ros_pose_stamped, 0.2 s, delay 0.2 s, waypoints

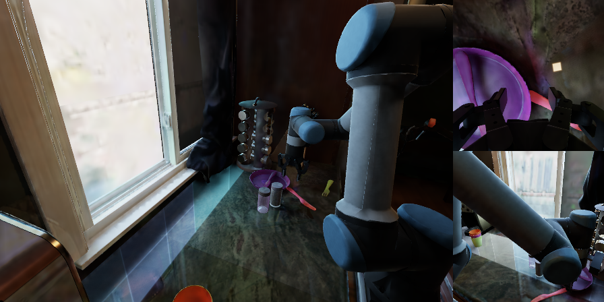R 345 -372 59, 0 0 -100, -99 17 0, 55. Camera 240 528 551, 39 -83 -40, -90 -43 1
pose: {position: {x: 0.3452, y: -0.3720, z: 0.0590}, orientation: {x: -0.645, y: 0.764, z: 0.001, w: 0.000}}
gripper: {position: 0.0547}

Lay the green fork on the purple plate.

pose: {position: {x: 0.1948, y: -0.4361, z: 0.0474}, orientation: {x: -0.652, y: 0.758, z: 0.001, w: 0.000}}
gripper: {position: 0.0551}
